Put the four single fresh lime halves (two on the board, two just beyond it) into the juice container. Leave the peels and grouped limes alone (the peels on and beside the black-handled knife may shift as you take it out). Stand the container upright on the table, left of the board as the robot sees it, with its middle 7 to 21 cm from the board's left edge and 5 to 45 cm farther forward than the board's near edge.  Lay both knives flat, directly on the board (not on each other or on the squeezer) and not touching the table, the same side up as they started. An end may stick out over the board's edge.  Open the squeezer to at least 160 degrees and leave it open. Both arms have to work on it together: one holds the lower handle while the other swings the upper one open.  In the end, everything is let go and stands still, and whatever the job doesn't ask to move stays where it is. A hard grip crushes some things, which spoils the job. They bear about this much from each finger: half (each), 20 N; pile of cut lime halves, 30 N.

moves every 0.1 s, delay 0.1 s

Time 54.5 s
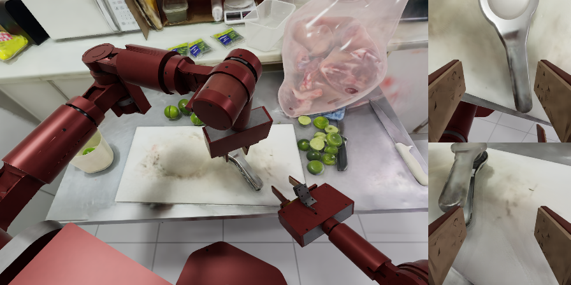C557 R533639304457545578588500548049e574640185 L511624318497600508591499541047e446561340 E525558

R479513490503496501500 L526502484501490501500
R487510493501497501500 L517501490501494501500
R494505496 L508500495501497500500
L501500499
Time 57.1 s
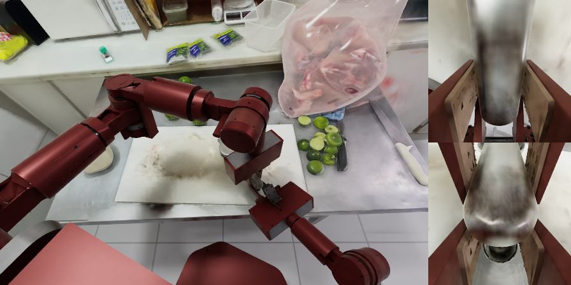C557 R519649310452542577585500553023e571639188 L518643312505600493585500553027e447576337 E525558

R500500500500500500505 L500494501
L499487502
L498480502501500501500
L497472506502500502500
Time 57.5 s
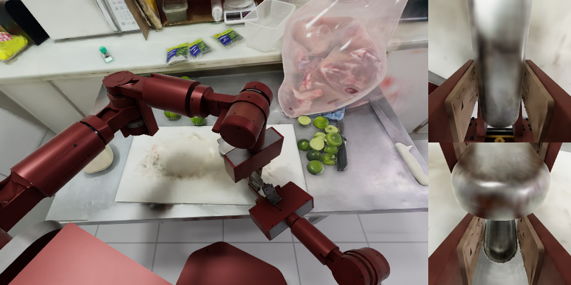C557 R519649310452542577585499553023e571639188 L518638312504600493585500553027e447572338 E525558

L495466509503500501500
R499501500 L490460515504501502500
R499500500500502500500 L487456521504502503500
R498500499500504500500 L483458528504503502500
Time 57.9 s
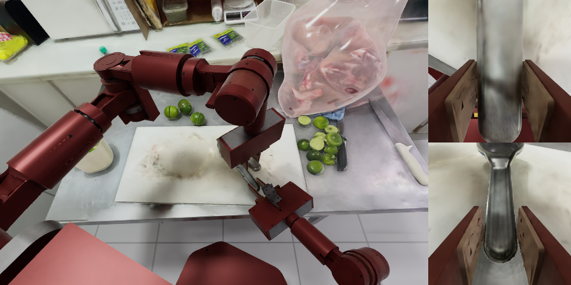C557 R519649310453542577585500552023e570639187 L514622318501600498585500552027e446562340 E525558

R496500498500504500500 L480461533505504502500
R497500498500505500500e489498493 L478467540506505503500
R497500498500506500500 L477473545506505503500
R497500498500505500500 L478482549506504503500
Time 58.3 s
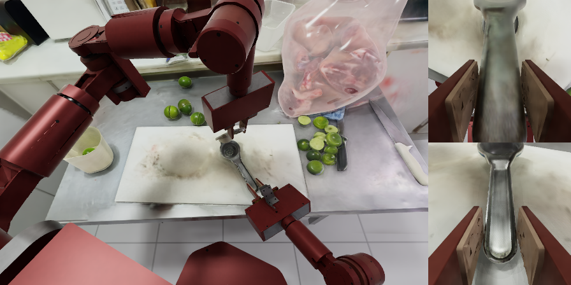C557 R518648310459542581589500546023e564638184 L505607335497600506589500545027e440553343 E525558

R497500499500505500500 L479489552507504503500
R497500499500506499500 L480497553507505503500
R496500498500506500500e489497494 L481504553507505503500
R496500498500505500500e493498495 L484513552508504503500
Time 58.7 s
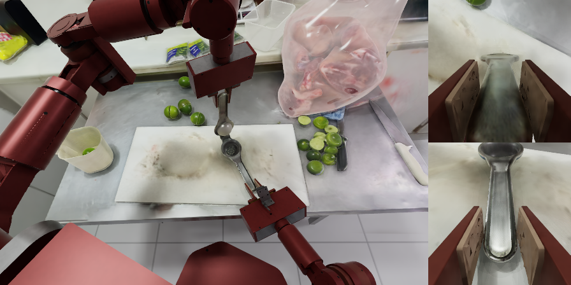C557 R516647309465541584592500538023e558636180 L496605358494598517593500538027e433550345 E525558

R498501499500505499500 L487521551508504503500
R497500499500505500500 L491529548507504503500
R496500499500505500500 L494534545507504503500
R497500499500505500500 L496541538508504503500
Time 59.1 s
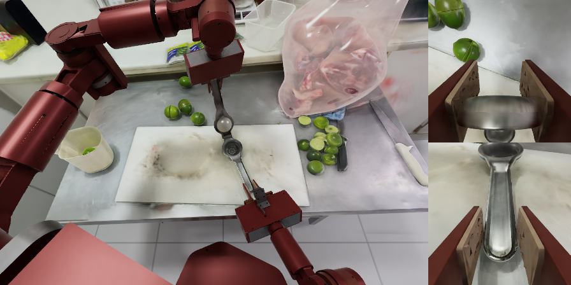C557 R515648309472541587595499532023e553634178 L492616380490595529595500531027e429555346 E525558

R498500499500504500500e494497497 L498546532508504502500
Re503502501 L497547522507502502500
L496546514507500502500
L497541507506500502500
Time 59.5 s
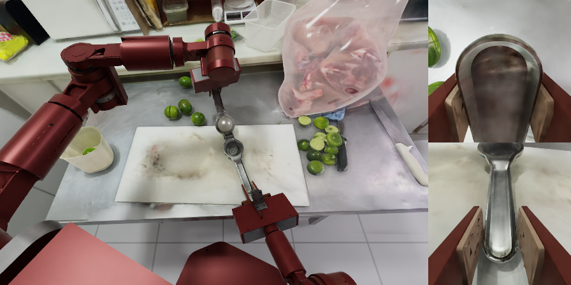C557 R515648308474542587596500528023e551634177 L491635391488590541596500528027e430565345 E525558

L498536502505500502500
Re507504503 L500529499503500501500e505512497
Re509504504 L501524498503500501500
L501517497
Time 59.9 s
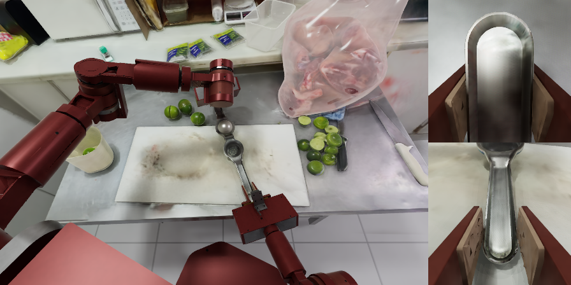C557 R515649308474543587596500528023e553634177 L490648392486587547596500528027e431571344 E525558

L501512497501500500500
L501506498
Re503501502 L500502498
Re503501502
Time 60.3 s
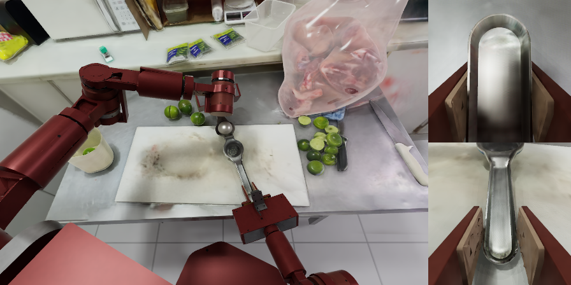C557 R515649308474543587596500529023e554635178 L490651392486586549596500528027e432573343 E525558

hold
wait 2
L501501499
hold
R500499500500501500523 L501501498500500500519
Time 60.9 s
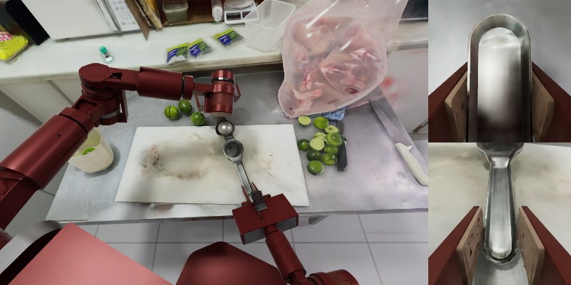C557 R515649308474543587596500529023e555635178 L490651392486586549596500528027e432573343 E525558

R500499500500501500523 L501501499500500500519
R500500500500500500506 L500500500500500500505
hold
hold
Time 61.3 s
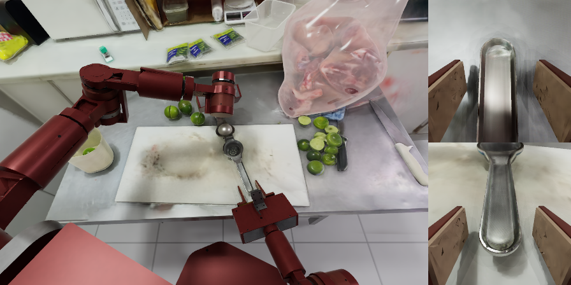C557 R515649308475542587596499528046e554635178 L491651391486587548596500528046e432573343 E525558

hold
R501493494 L500491500
R503486489 L500482500
R511478484499501500500 L498468501
R518473481 L497456502
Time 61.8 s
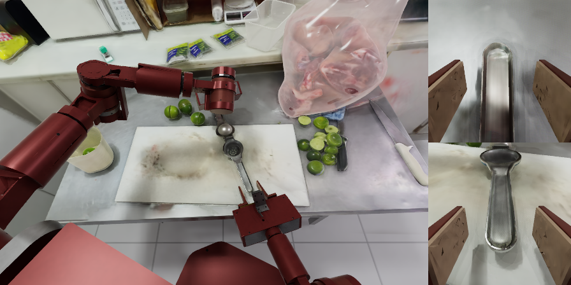C557 R517642304475542587596499528046e555635177 L491644390486587548596500528046e430569344 E525558

R533479492497502500500e519507505 L489454506500500500525
R547487503495503500500e526510520 L481456509500500500525
R560491510495503499513 L473461513500499500505
R568493512493504499513 L468467515
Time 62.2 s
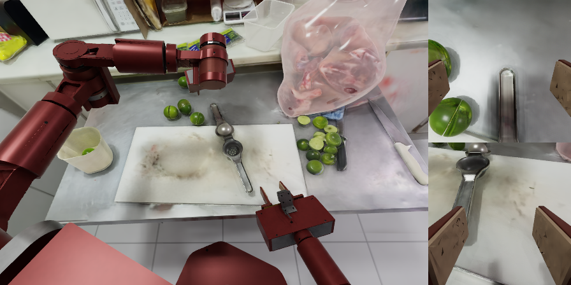C557 R536636304479548585597501524056e562637182 L483625394486587548596500528071e423560347 E525558

R573494513493505498500 L475477512
R573495514493505499500 L482485509
R572498514493504499500 L491493505
R572500513493504499500 L498498501
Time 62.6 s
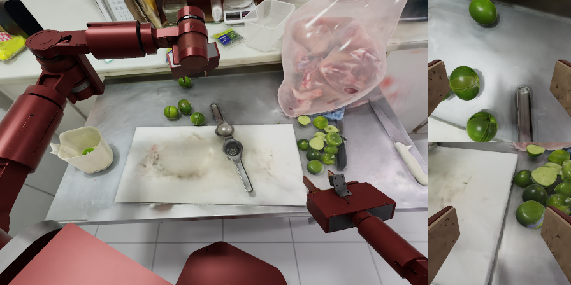C557 R567634309485558580598501517059e577638196 L474618398486587548596500529071e416556348 E525558

R573501513494505499500
R572502513494504498500
R572502513493504499500
R572502513493505499500
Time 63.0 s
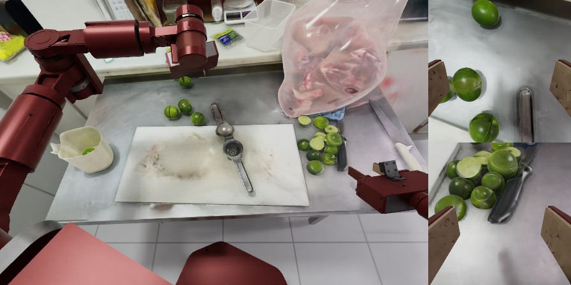C557 R598636315491566574599501511059e594635208 L475618398486587548596500529071e415556348 E525558

R572502513493505499500
R572503513493505499500
R565501512494504499500
R555501510495503499500
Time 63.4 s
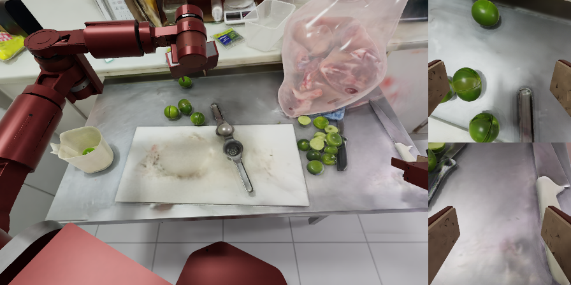C557 R628638320497574567600500504059e609628218 L475618398486587548596500529071e415556348 E525558

R538501507496502499500
R525499505498502500500
R512499502
R503499500
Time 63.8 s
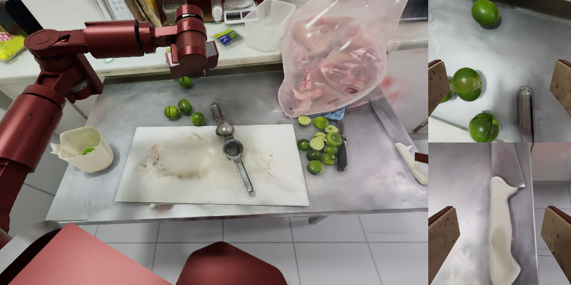C557 R640638322499577564600500501059e616624222 L475618398486587548596500529071e415556348 E525558

hold
hold
R500511502499499499500
R500521504
R500525510
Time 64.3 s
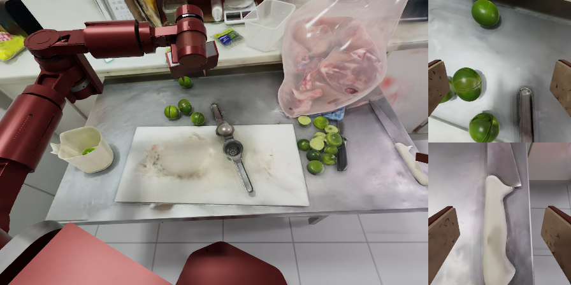C557 R641641323499577564600500502059e616624222 L475618398486587548596500529071e415556348 E525558

R500529515
R499522513
R499514510
R500506505500499500460
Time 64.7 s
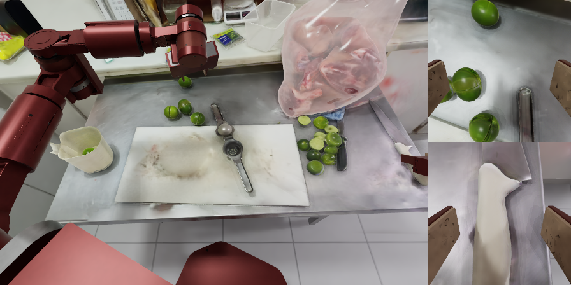C557 R640652328499577563600500502059e614625223 L475618398486587548596500529071e415556348 E525558

R500502501500499500460
R501500500500500500462
R500500500500500500462
R500500500500500500462
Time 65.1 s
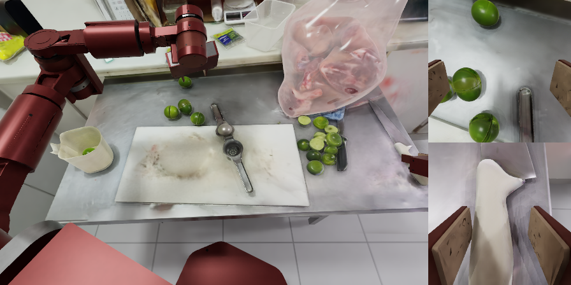C557 R640652329498577563600500503039e614625223 L475618398486587548596500529071e415556348 E525558

R500494495
R500489489
R501479479
R501470471
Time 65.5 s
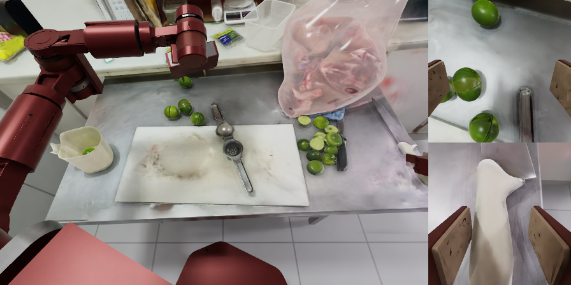C557 R640646324499577564600499503039e615625221 L474618398486587548596500529071e415556348 E525558

R494469465
R487470462500498500490
R470481465500495500490
R456494468500495500490
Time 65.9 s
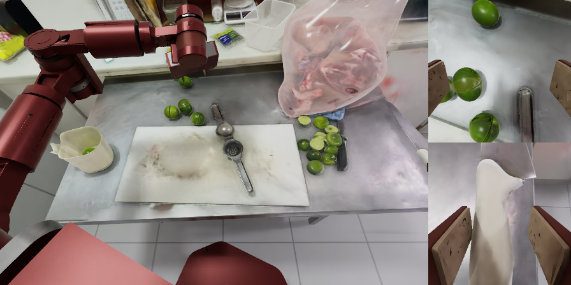C557 R634634309497577564600499506039e616628214 L475618398486587548596500529071e415556348 E525558

R446500469499494500490
R440501470500492500490
R436501478500492500490
R434501484499492500490
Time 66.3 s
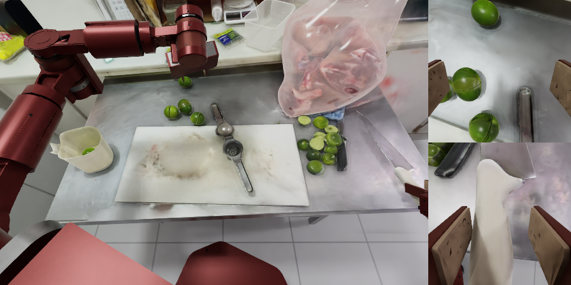C557 R609634297490577563599499516039e607633208 L475618398486587548596500529071e415556348 E525558

R433501495500492500490
R433501504500492501490
R432500510500491500490
R433499514500492500490
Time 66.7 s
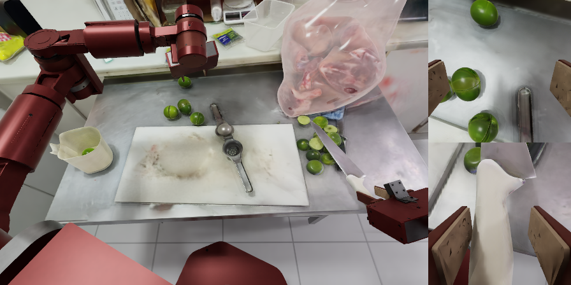C557 R579634297482578561596500529039e594635211 L475618398486587548596500529071e415556348 E525558

R433499515500492500490
R432499514500492500490
R433499514500492500490
R434500515500492500490
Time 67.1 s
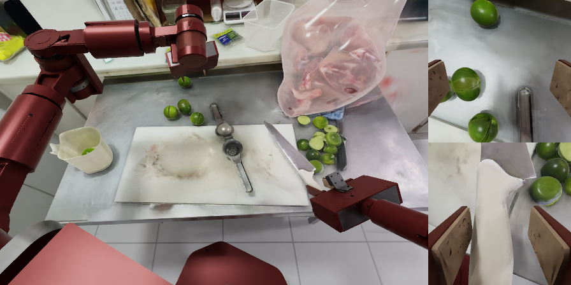C557 R550634303475578558592500540039e581633218 L475618398486587548596500529071e415556348 E525558

R434500515501492501490
R432498514501492501490e482488520
R433499514500492500490e486485525
R434500514500491499490
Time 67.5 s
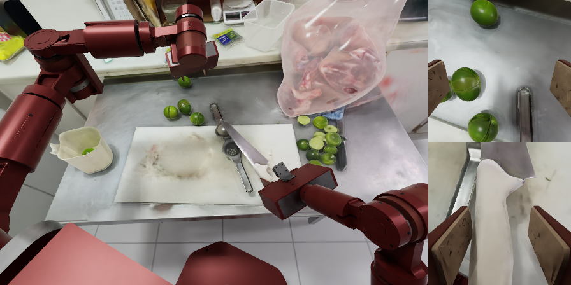C557 R525634309469577555587500549039e571629224 L475618398486587548596500529071e415556348 E525558

R436500513500492500490
R438500513500492500490
R451509511500494500490e490485518
R464518508500496500490e506490517
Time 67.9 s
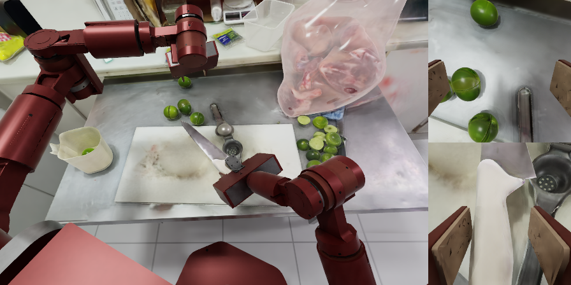C557 R496636315462577551580500560039e561622232 L474618398486587548596500529071e415556348 E525558

R481527504
R493533501
R497525500
R500515500e508503500
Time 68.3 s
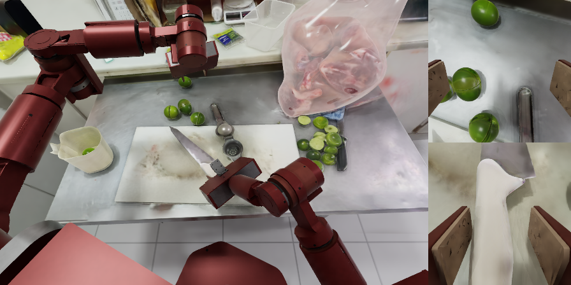C557 R491648316462577550579500561039e563622234 L475618398486587548596500529071e415556348 E525558

R500507500e508501503
hold
hold
hold
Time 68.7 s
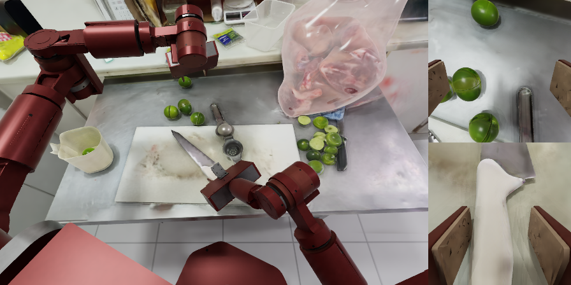C557 R491649317462577550579499561039e564623233 L475618398486587548596500529071e415556348 E525558

R500499500500500500516
R500500500500500500516
R500500500500500500510
hold
hold
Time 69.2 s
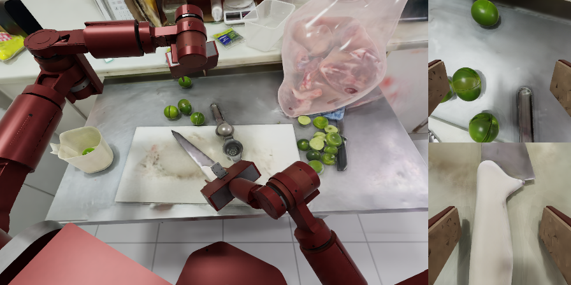C557 R491649317462577551579499561056e565623233 L475618398486587548596500529071e415556348 E525558

hold
R503494496
R507488492
R517481489500502500500
R526477488500505500500
R538479495500510500500
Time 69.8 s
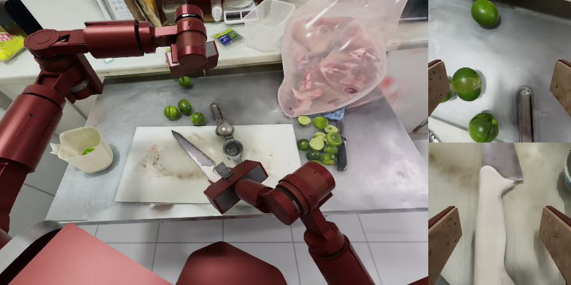C557 R497640313463577552581499559056e568624233 L475618398486587548596500529071e415556348 E525558

R549485501500515500500e521504500
R556489502500517500488e524505499
R559490503500518499488
R561495504500519499500
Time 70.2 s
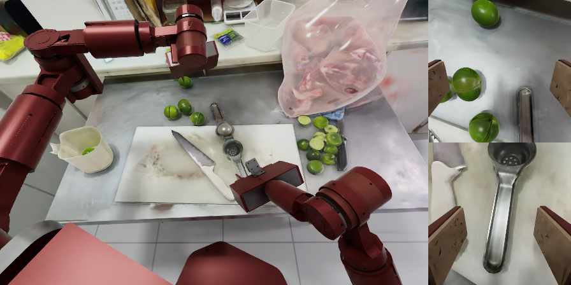C557 R520635313477577560593500536045e576626232 L475618398486587548596500529071e415556348 E525558

R559497503501519500500
R561502502500519500500
R560504502500518500500
R560504502500518500500
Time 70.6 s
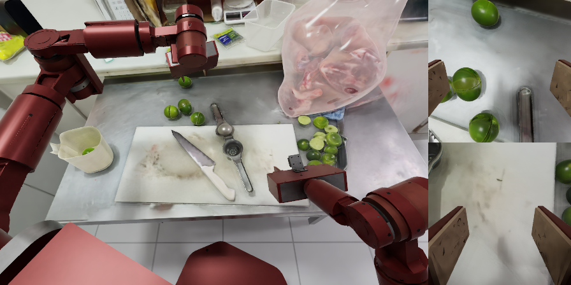C557 R546634315495576565600500508045e584628229 L475618398486587548596500529071e415556348 E525558

R560504502500519500500
R560505502500519500500
R559504502500518500500
R552504502499516499500
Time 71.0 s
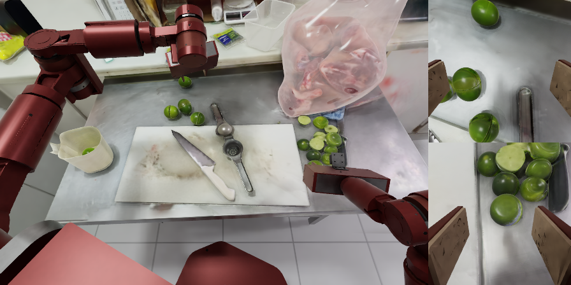C557 R572636316513576564598500480045e591629226 L475618398486587548596500529071e415556348 E525558

R544503501499514499500
R530502501500509500500
R520501501500506500500e499502497
R509501500500503500500e496502497
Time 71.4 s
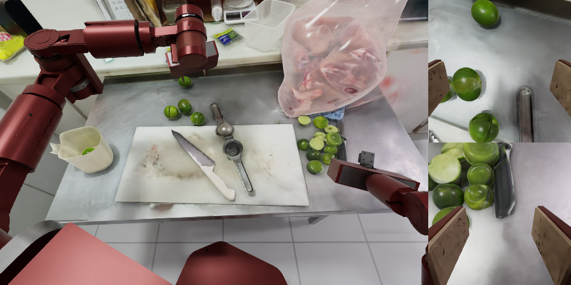C557 R587637316523577560593500464045e594629225 L475618398486587548596500529071e415556348 E525558

hold
hold
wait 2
R501508502
R503515504500498500500
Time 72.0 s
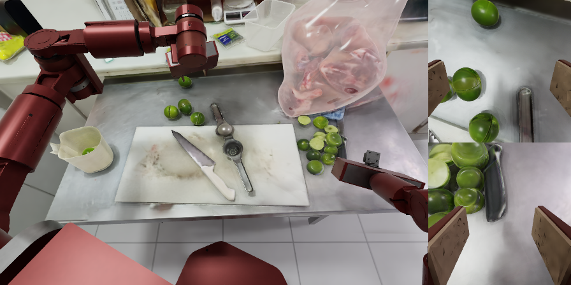C557 R587638316523577560593500464045e594630224 L475618398486587548596500529071e415556348 E525558

R504526506500496500500
R505535510500496500500
R506527514
R505515517500499500500
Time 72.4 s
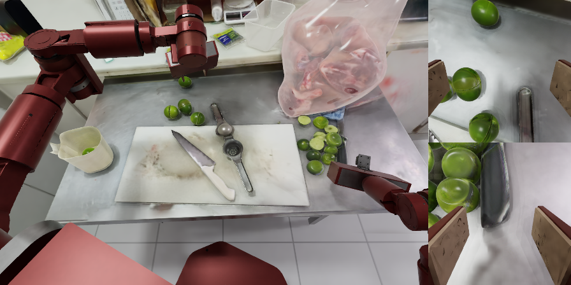C557 R590651320521577560595500468045e596632220 L475618398486587548596500529071e415556348 E525558

R504507517
R504502515
R502500508500499500460
R500500501500499500460
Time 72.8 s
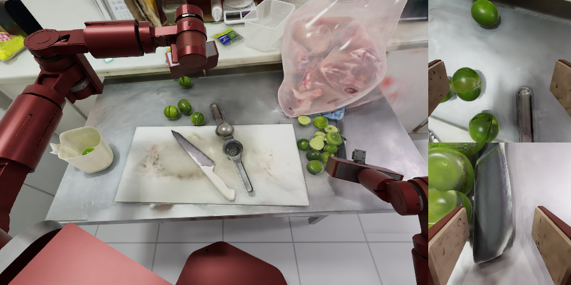C557 R591652326520577561595500469028e597631222 L475618398486587548596500529071e415556348 E525558

R500500500500500500473
R500500500500500500473
R500500500500500500473
R498500492
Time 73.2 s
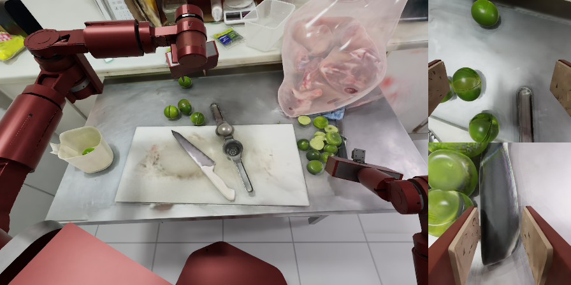C557 R591652326520577561595500470028e597631221 L475618398486587548596500529071e415556348 E525558

R496500484
R494501475
R493501468
R492501466
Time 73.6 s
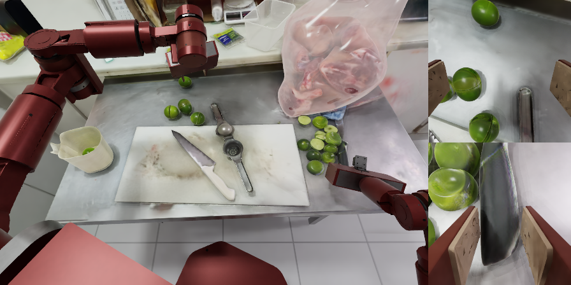C557 R588651319519576562595500470028e597633217 L475618398486587548596500529071e415556348 E525558

R492501466
R492499466
R493498466e492508475
R498487476e492504489
